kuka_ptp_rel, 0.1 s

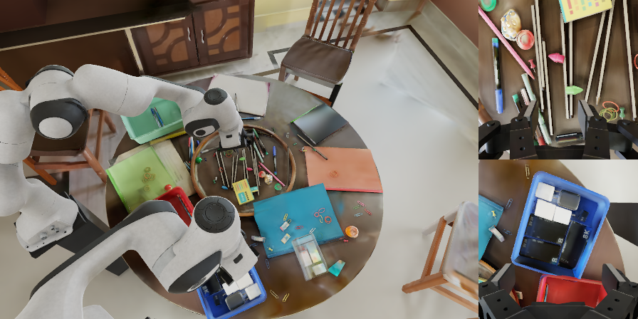R joints 1 -40 -1 -153 0 113 45, 332 -305 317, 0 0 -100, -100 -2 0, 85. L joints -14 38 -11 -94 8 147 57, 686 3 134, 23 -13 -96, -74 62 -26, 40. Camera 242 -466 1122, 35 38 -86, 74 -67 0

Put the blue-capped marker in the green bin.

L: PTP_REL {A1 -2.03, A2 4.72, A3 0.30, A4 7.47, A5 0.25, A6 -2.54, A7 -0.79}
L: GRIP(39.6)
